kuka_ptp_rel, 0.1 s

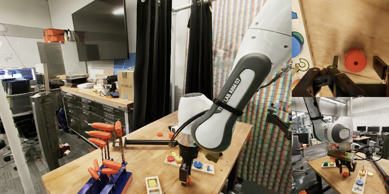R joints 27 -7 -26 -164 -7 159 -10, 360 19 21, 0 0 -100, -29 96 0, 56. Camera 135 456 475, 69 -68 -24, -71 -70 -3

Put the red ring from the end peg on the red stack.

PTP_REL {A1 -0.11, A2 -0.47, A3 0.07, A4 -0.03, A5 -0.27, A6 -0.31, A7 0.21}
GRIP(55.2)
